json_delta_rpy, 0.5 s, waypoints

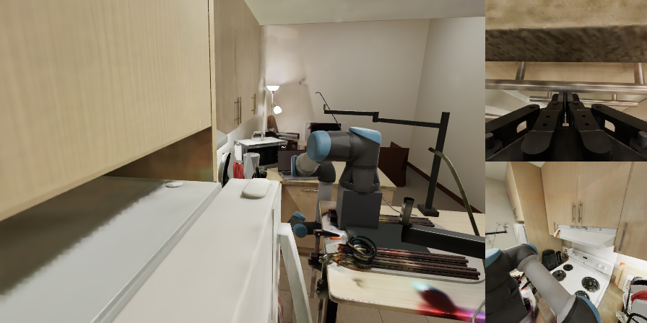R 375 -439 -129, 56 17 -81, 9 -99 -14, 1. Camera 254 1135 883, 19 -95 -26, -98 -19 0

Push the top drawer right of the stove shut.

{"arm": {"position": {"x": 7.5, "y": 0.7, "z": 0.9}, "rotation": {"roll": -0.2, "pitch": -0.3, "yaw": 0.1}, "grip": 0.00}}
